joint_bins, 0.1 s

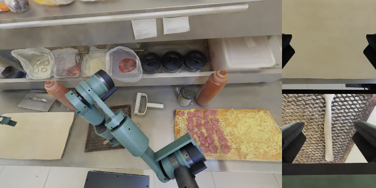R joints 150 -95 -110 -78 31 127 111, 402 -97 67, 0 0 -100, -87 -49 0, 56. L joints 49 81 -89 -108 -30 143 -36, 407 457 107, 0 1 -100, 2 -100 -1, 75. Camera 290 -275 624, 52 10 -85, 7 -99 -8

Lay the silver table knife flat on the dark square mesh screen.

128 128 128 128 128 128 128 196 128 128 128 128 128 128 128 255
